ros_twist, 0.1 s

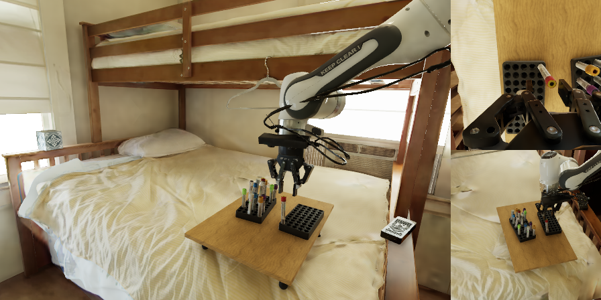R 554 -33 337, -6 7 -100, 98 17 -5, 40. Camera 194 599 617, 69 -69 -22, -70 -71 3

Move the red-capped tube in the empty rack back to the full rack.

twist: {linear: {x: 0.000, y: 0.000, z: 0.000}, angular: {x: 0.00, y: 0.00, z: 0.00}}
gripper: {position: 0.040}
